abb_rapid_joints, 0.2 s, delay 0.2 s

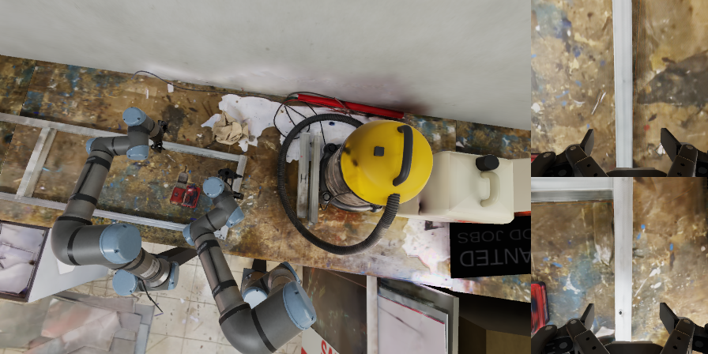R joints -48 -93 -117 -63 88 46, 434 -86 138, -1 -6 -100, -9 -99 6, 87. L joints -78 -116 -89 -66 90 -76, 655 284 134, 0 0 -100, 100 -5 0, 88. Camera 360 -269 1311, 16 2 -99, 15 -99 0
T_ROB_R: MoveAbsJ [-48.3,-93.3,-116.6,-62.5,87.8,46.5], vmax, fine, tool0;
T_ROB_R: g_MoveTo 87.2;
T_ROB_L: MoveAbsJ [-77.9,-115.8,-88.7,-65.6,90.2,-75.7], vmax, fine, tool0;
T_ROB_L: g_MoveTo 87.6;

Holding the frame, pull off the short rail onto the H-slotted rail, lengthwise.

T_ROB_R: MoveAbsJ [-48.6,-93.7,-117.2,-61.8,87.7,46.2], vmax, fine, tool0;
T_ROB_R: g_MoveTo 87.5;
T_ROB_L: MoveAbsJ [-78.0,-116.2,-88.4,-65.8,90.2,-76.1], vmax, fine, tool0;
